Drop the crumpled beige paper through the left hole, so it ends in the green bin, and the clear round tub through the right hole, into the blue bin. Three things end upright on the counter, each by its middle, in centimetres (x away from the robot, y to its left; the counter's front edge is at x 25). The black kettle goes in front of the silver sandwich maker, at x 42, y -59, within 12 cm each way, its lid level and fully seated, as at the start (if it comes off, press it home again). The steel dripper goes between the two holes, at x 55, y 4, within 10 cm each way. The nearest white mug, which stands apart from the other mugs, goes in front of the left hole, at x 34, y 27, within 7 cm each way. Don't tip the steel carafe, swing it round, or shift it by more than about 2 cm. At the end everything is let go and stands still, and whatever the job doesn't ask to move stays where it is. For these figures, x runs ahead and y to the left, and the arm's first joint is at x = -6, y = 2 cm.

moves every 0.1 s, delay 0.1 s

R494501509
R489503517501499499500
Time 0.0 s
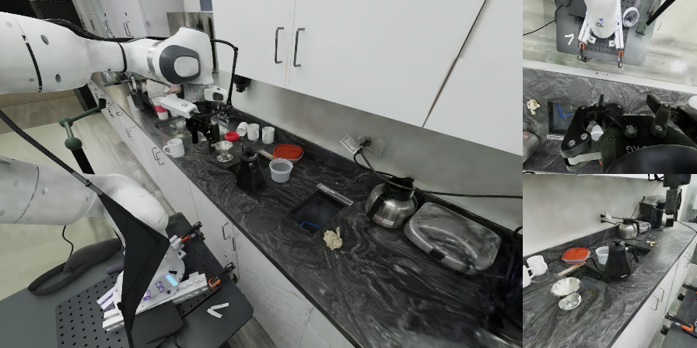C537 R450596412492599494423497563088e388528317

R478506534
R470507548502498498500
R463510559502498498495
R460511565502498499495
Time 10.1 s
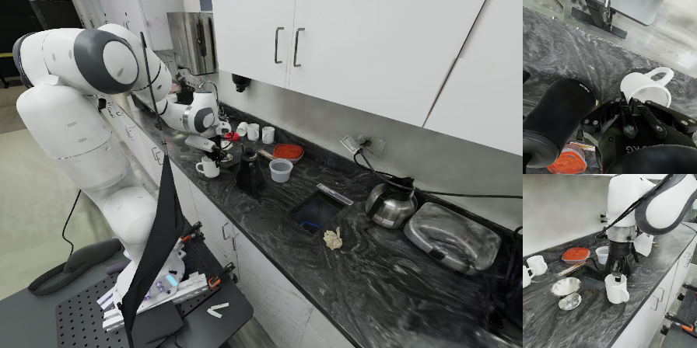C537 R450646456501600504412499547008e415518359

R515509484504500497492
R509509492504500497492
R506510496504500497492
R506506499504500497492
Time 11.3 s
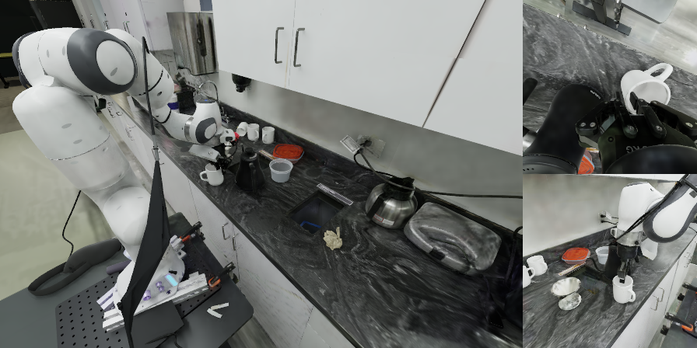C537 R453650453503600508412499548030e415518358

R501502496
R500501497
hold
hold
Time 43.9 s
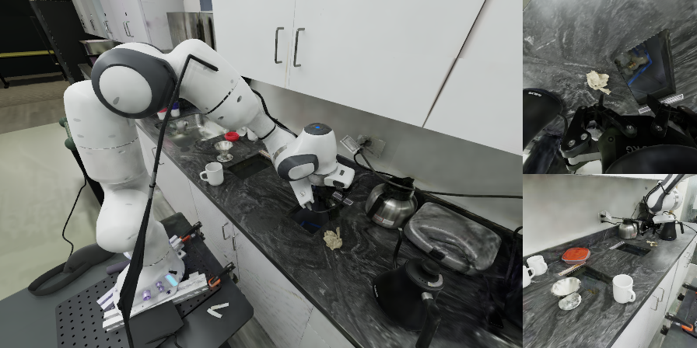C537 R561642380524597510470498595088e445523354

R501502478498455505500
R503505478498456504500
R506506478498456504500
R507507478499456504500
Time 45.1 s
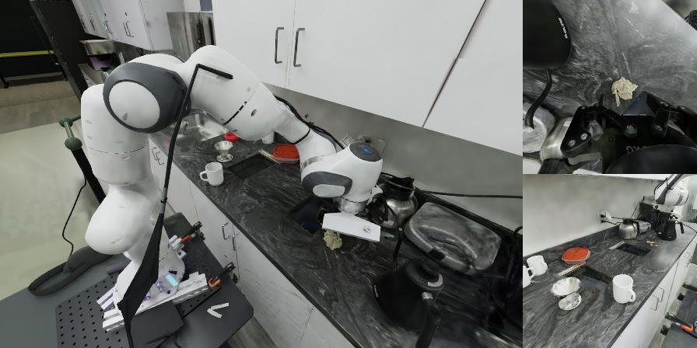C537 R565646361508599513406503534088e454527350

R497498507503497502500
R497498506503497502500
R498498504503498502500
R499499503503499501500
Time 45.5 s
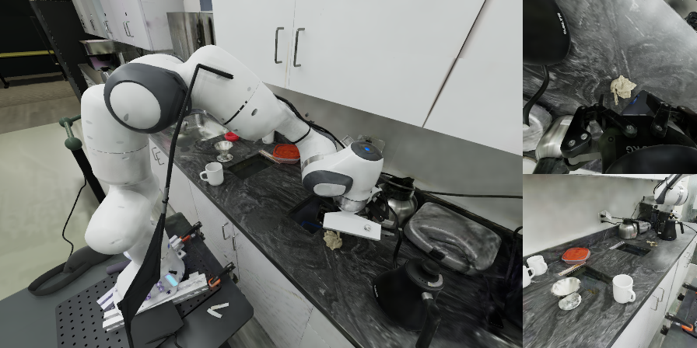C537 R565645363506599515405501531088e454527350

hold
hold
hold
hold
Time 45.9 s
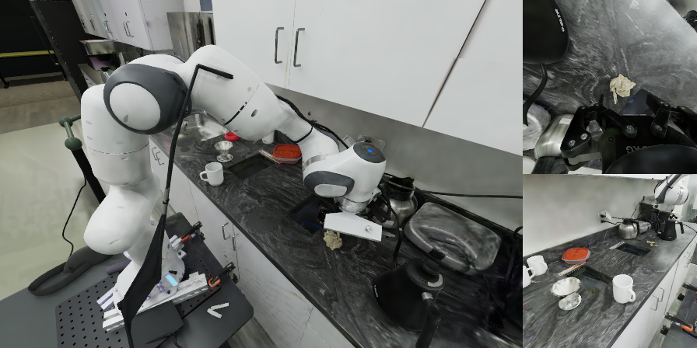C537 R565645363505598517405500531088e454527349

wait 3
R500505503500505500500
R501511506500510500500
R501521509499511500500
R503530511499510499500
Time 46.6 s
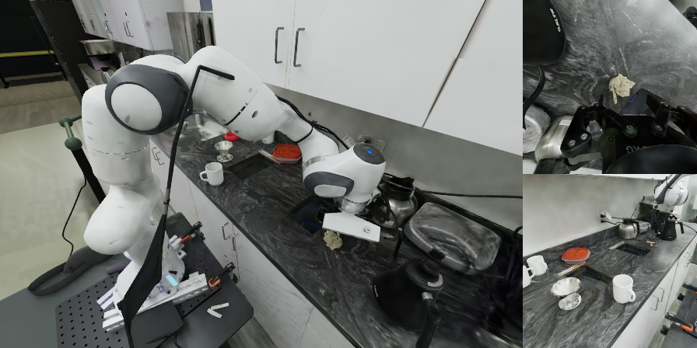C537 R564647364505598517407498536088e456528350

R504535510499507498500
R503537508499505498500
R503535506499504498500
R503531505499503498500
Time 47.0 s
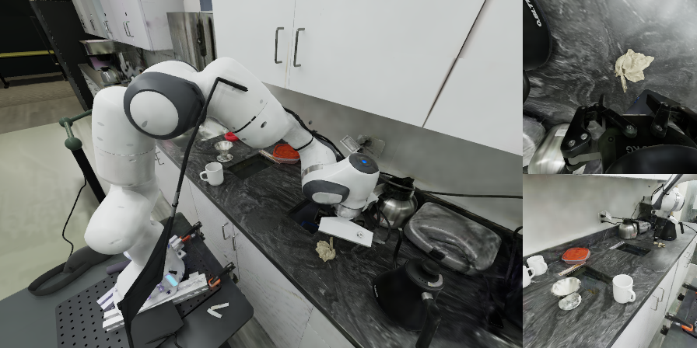C537 R565657367504598517408497539088e460531351

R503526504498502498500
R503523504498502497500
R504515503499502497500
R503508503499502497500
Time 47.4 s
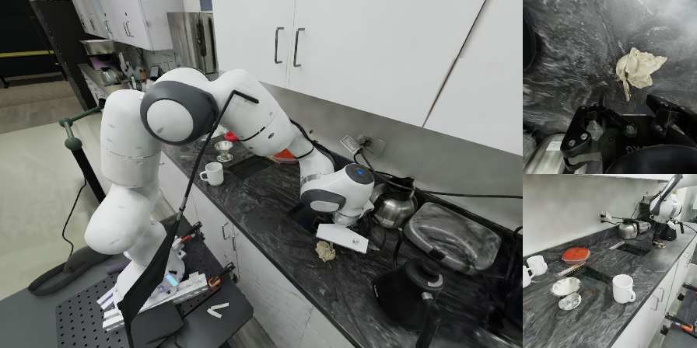C537 R565664368504598517408497540088e464533351

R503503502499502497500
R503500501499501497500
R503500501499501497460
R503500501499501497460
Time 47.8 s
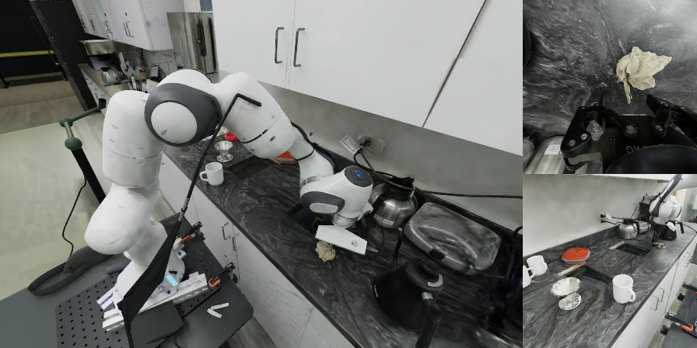C537 R566665368505598517408498540085e465534352

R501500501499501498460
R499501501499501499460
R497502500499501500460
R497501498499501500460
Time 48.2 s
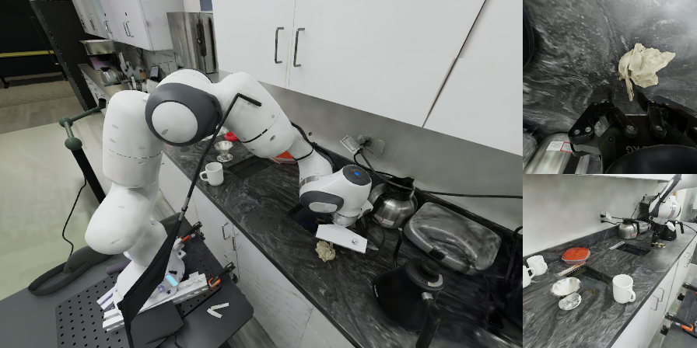C537 R567665369507598516409500540049e465534352

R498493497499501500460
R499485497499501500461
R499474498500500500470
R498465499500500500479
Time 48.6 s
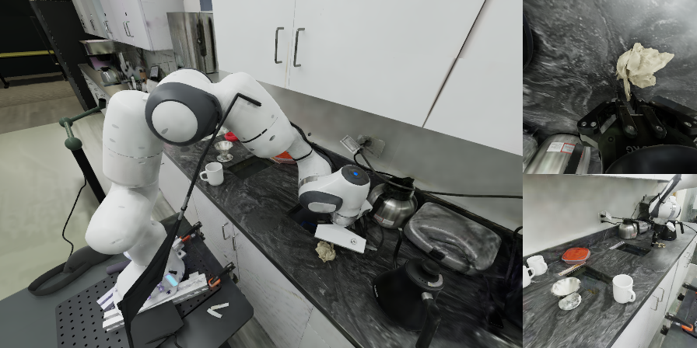C537 R567664368508598516409500542013e464533352

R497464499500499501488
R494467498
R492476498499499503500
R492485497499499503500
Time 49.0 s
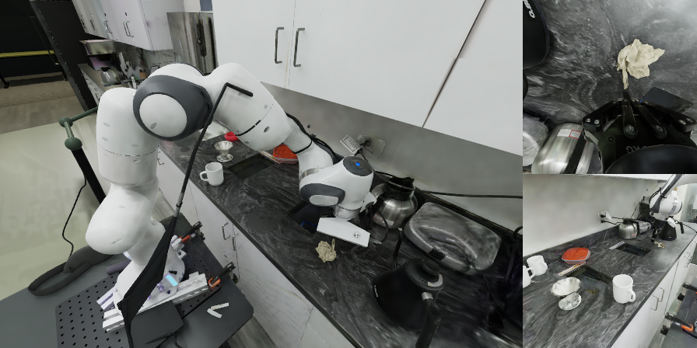C537 R568656369510598517409502542000e461531352

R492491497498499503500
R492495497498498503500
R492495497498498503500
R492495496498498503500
